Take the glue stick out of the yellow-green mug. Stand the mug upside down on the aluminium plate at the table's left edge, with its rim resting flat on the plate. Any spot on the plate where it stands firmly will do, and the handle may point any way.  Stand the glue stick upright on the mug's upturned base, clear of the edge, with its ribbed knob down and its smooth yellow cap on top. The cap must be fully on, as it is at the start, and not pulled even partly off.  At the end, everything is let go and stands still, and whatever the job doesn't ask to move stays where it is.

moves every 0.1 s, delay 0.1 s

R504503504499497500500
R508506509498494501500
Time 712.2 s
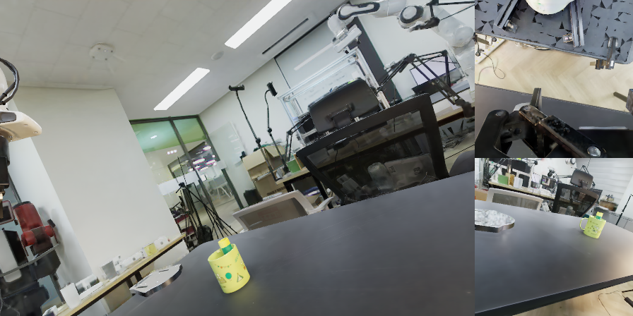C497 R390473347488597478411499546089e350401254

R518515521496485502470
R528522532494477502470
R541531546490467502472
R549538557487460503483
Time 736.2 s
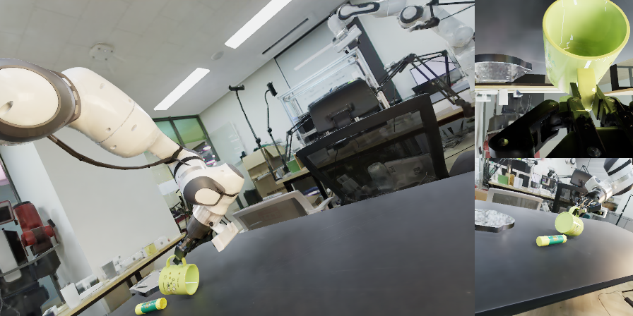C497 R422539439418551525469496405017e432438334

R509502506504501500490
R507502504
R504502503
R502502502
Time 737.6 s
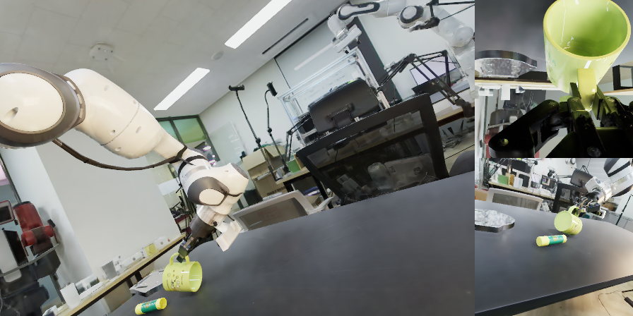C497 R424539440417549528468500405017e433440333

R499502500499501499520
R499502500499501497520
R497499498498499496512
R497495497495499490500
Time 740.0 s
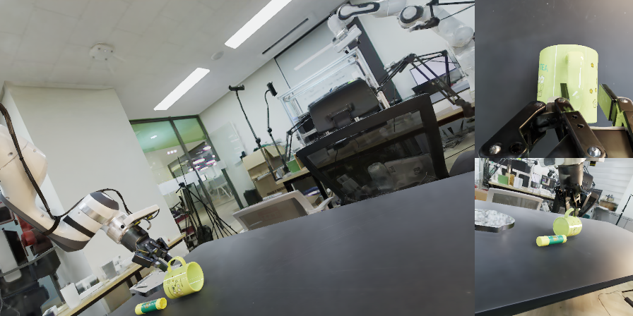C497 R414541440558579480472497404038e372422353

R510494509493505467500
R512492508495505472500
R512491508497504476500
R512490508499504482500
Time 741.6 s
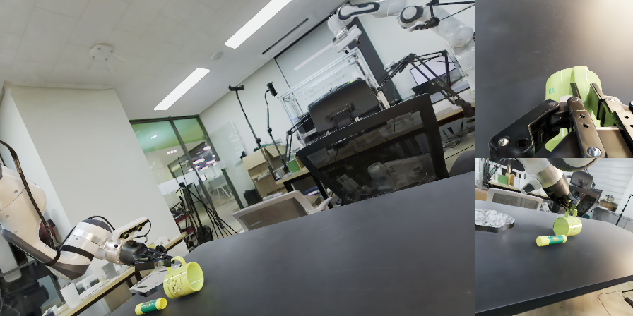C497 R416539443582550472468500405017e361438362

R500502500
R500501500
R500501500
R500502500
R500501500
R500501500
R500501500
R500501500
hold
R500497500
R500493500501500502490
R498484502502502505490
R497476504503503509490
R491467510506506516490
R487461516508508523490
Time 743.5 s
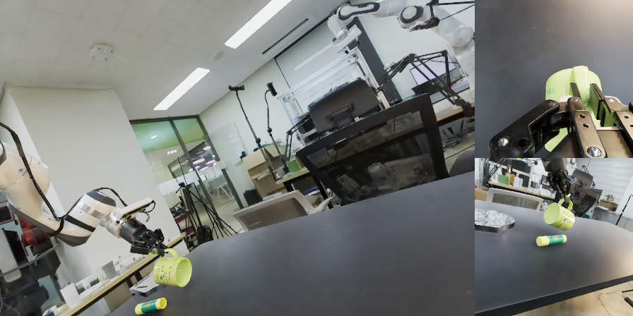C497 R410529452553580472452501412017e371431359

R472484537521512536490
R471490538522512535490
R469499540524512534490
R468504540525512532490
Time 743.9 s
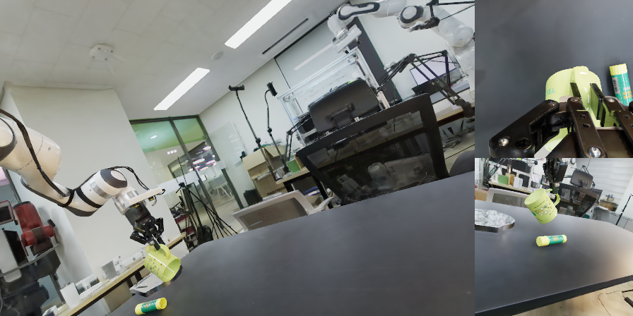C497 R404527462521596484440500420017e380429357

R467510540527512531490
R466516538528512530490
R468520535527511527490
R470522532527511525490
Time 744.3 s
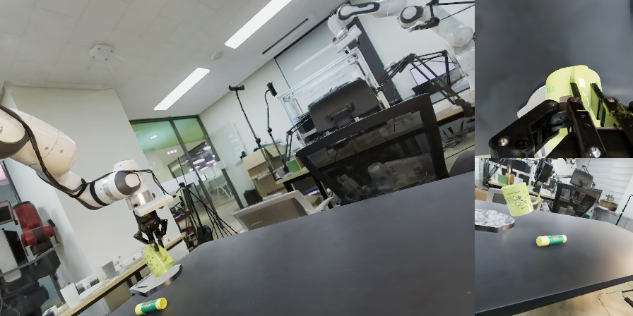C497 R396531477488599512428500430017e388429356

R475524526523509520490
R479525520520507515490
R484525511513504509490
R487526505508502505490
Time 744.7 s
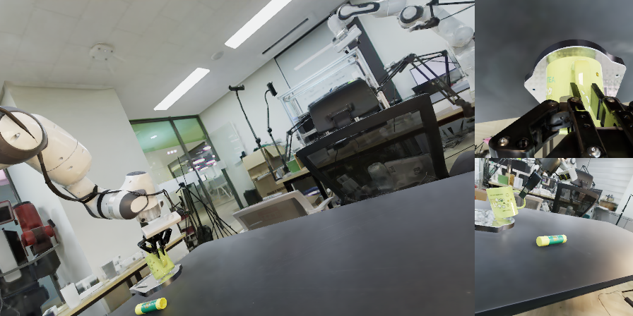C497 R390539486471589536421499439017e395433356

R490522500504500502490
R492519498
R493513497
R494509497501497499490
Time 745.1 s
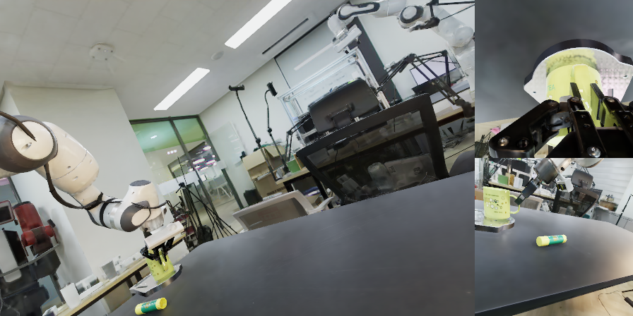C497 R389545487469586541419499441017e398436357

R494506497501497499490
R494504498502497499490
R494504498
R494504498
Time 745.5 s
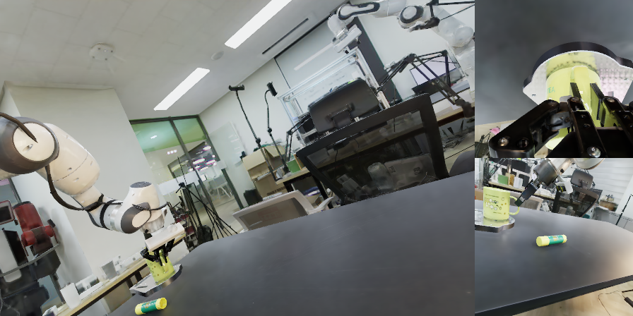C497 R389546487469586541419499441017e398437358

R495503497
R496501497
R497500497
R499499497
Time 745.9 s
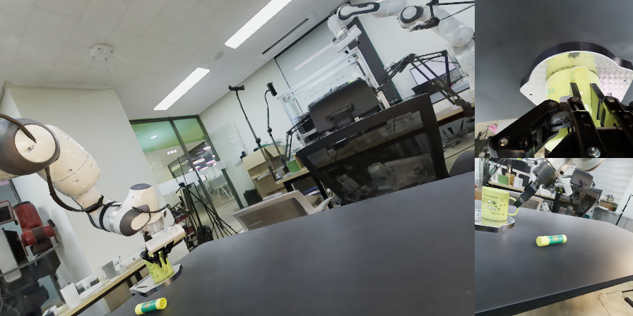C497 R388547487469585541420500440017e398437358

R500499498
R500498498
R500498498
R500498498
R500498498
R500498498
R500498498
R500498499
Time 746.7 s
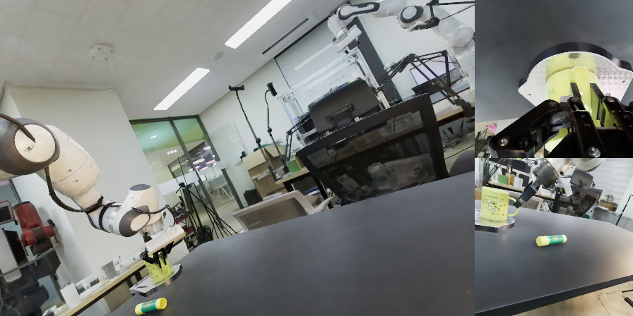C497 R387547487468585541421500439017e398437358

R501498499
R501498500
R501499501
R502499501
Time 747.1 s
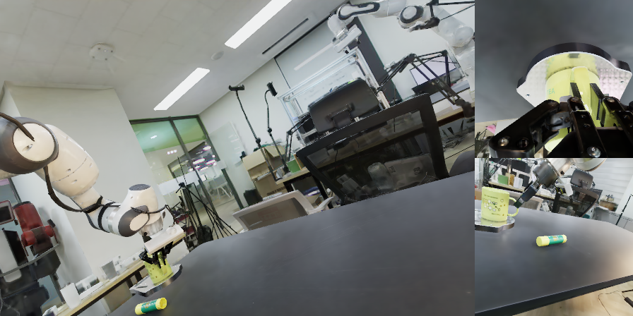C497 R387547486469586541421500439017e398437358

R502499501
R502499501499501500525
R502499501499501500525
R503496499499501500525
R503494497499501501516
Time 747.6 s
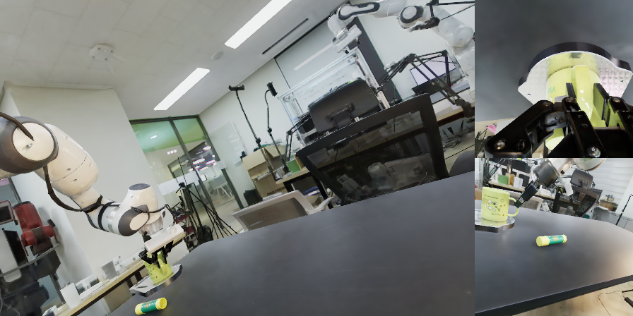C497 R388545487469585542421501439035e397436357

R503488490498500500507
R504484483496499499500
R501479469490496495500
R497475457485494491500
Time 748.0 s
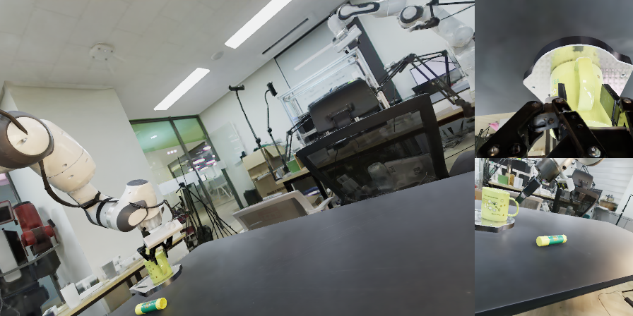C497 R389541485470586541421502439042e395431355

R490480446477491484500
R482485440472488478500
R478497441469487472515
R478506444469486468515
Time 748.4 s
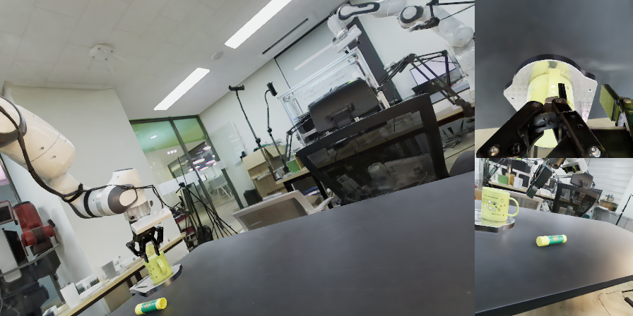C497 R385534470483597516430500429044e387423352

R482518451470485466512
R488525460472485464500
R493531468474485463500
R495535475476485461500
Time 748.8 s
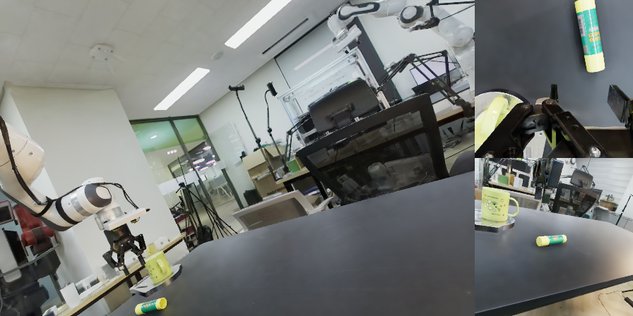C497 R378536453516598487443499418057e373422353

R496538482479487464500
R497539488483488467500
R500534496488491474500
R504528502492494480500
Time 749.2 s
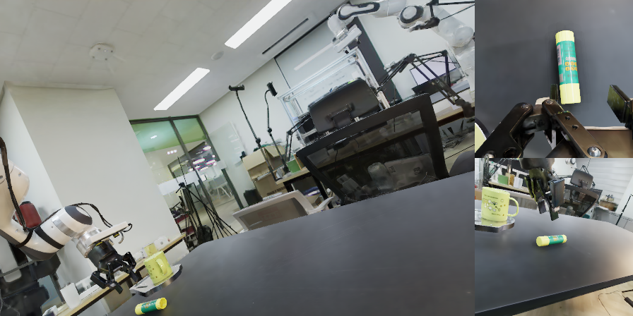C497 R374544445548584474455498411057e361430357

R507519507496497486500
R509512509498499491500
R508508509499500494500
R506506508500500495500
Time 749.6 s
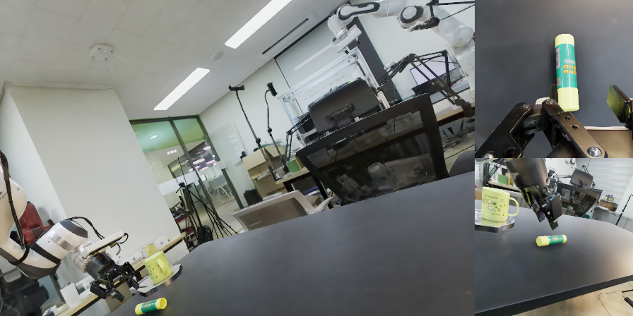C497 R375547445555579472457498410057e357436360

R504507507500500496500
R503509506499500496500
R501510505499500497500
R499508505
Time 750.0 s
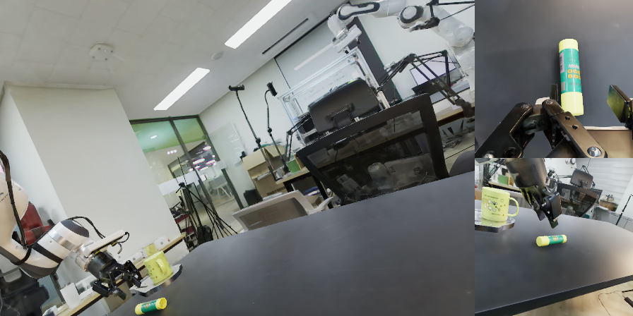C497 R376547445557577472457499410057e357437360

R498505504
R498501502
R499498501
R500497500
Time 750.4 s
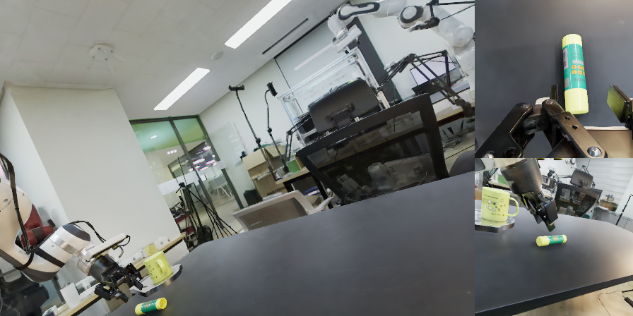C497 R376550447559576472457499410057e356441362

R501497499
R501499498
R501499497
R500499497
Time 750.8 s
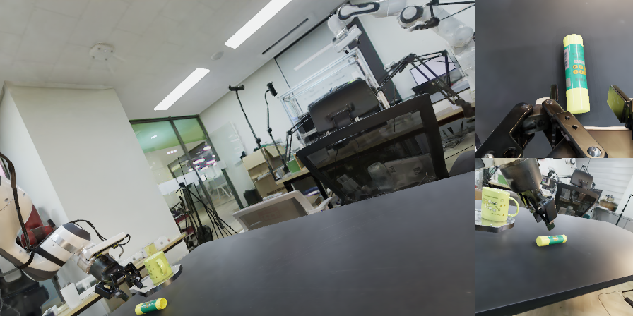C497 R376549447558576472457499410057e356441362

R499499497
R499499497
R500499497
R500498497
R501498497
R503501497
R505504496
R510512494501499500500
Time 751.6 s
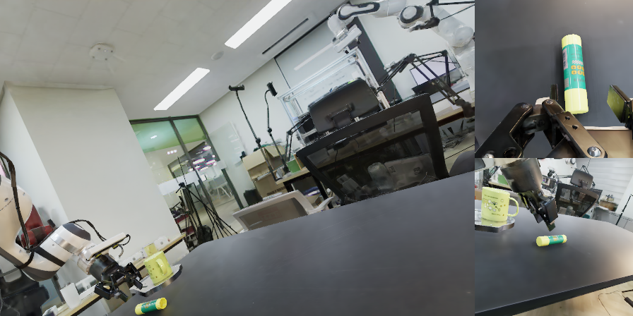C497 R376549446558576471457499410057e357440362

R515519493
R520527493502498500500
R523532493502498500500
R522530494502498500500
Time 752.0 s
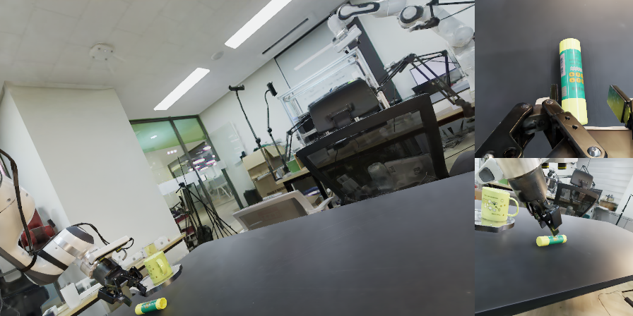C497 R381555443559575471458498409057e358440362

R520527496503498500500
R515521499503499500500
R511517502503499500500
R507512504503499500500
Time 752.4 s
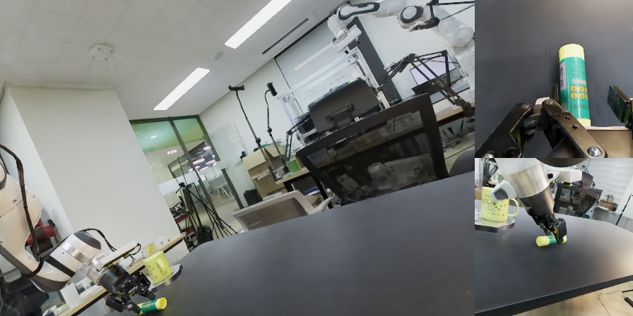C497 R386561440559575471458497409057e360440362

R505510506503499500500
R503508507503499500500
R503507508503499500500
R503506508503499500500
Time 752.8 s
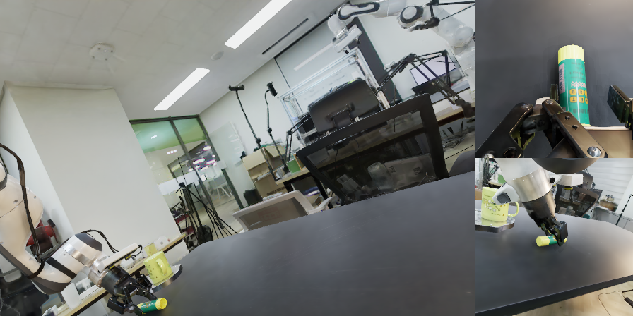C497 R386562439559576471459497409057e360440363

R503506508503500500500
R503506506
R502505504
R501504503
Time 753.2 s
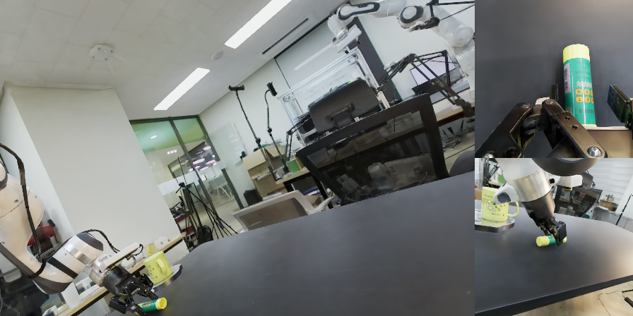C497 R387563441559576473459499409057e361440363

R499503502
R499501502
R499500502
R499499502
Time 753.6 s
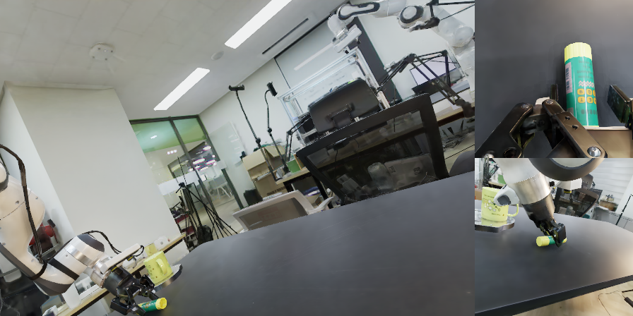C497 R387564441559576473459499409057e361441363

R499499502
R499499502
hold
hold
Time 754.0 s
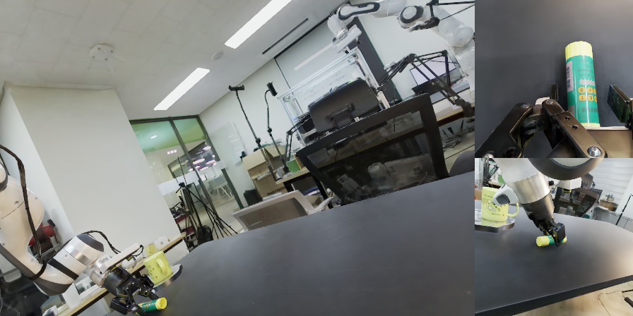C497 R387563441559576474459500409057e360441363

hold
hold
hold
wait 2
R500499499499500500460
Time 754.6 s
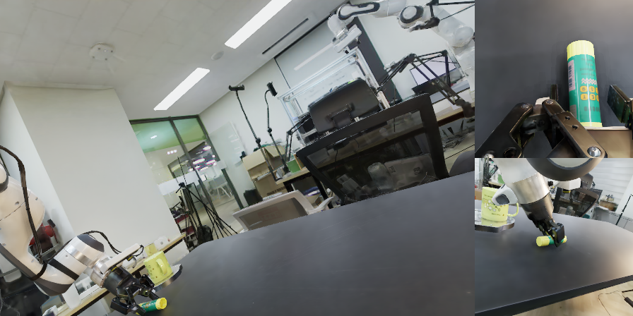C497 R387564442559576474459500409057e360441363

R500499499499500500460
R500499498499500500460
R500499498499500500460
R500499499500500500467
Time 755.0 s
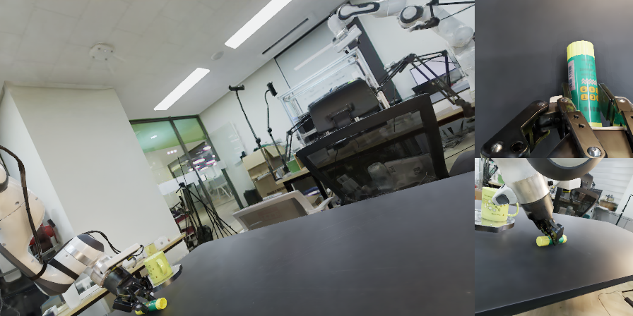C497 R387564442559576473459500409030e360441363

R500499499500500500471
R500495499500500501471
R500491499500500501471
R499478502502501504490
R498466504503502507490
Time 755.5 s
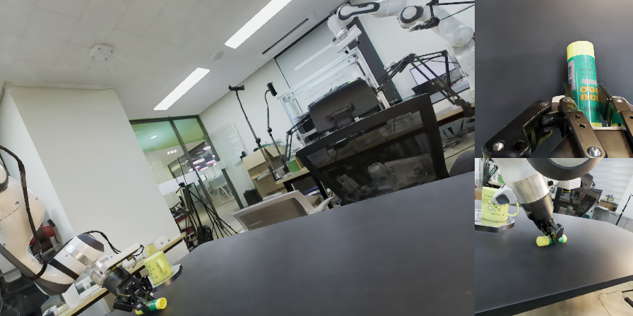C497 R387563442559576474459500409029e361440362

R497450512507504515490
R496438517509505522490
R494431527514507531490
R493430535519508537490
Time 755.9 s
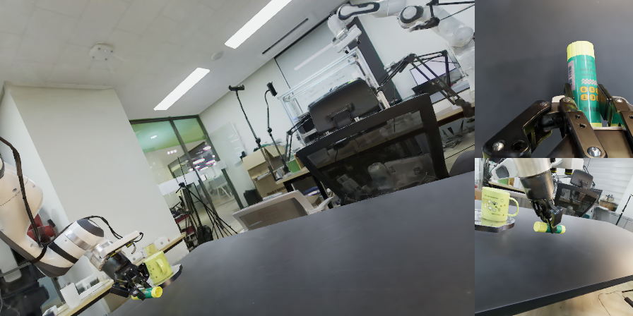C497 R385549448545586476453500412029e366433359

R492431541523508540490
R492433543525508540490
R490440545527509539490
R488446546528509538490
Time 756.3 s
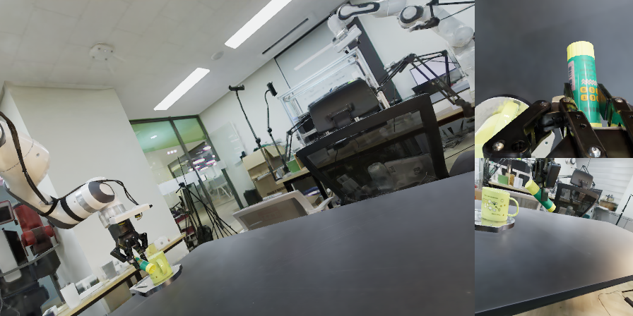C497 R383529464504600495443498418029e379423354

R487459550530509536490
R488468554531510535490
R489481557531510532490
R490491561531511531490
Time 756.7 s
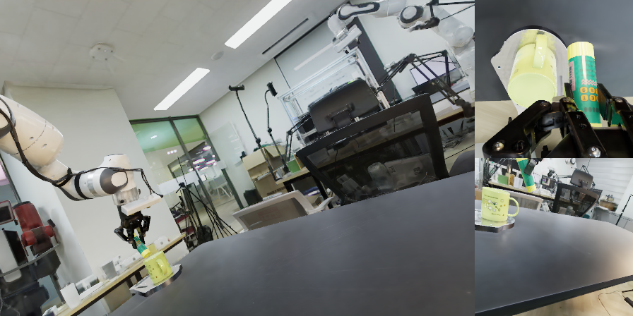C497 R379517480467591526435498424029e390423351

R493504558528510526490
R495512554525509522490
R499516544519507515490
R502517536515506510490
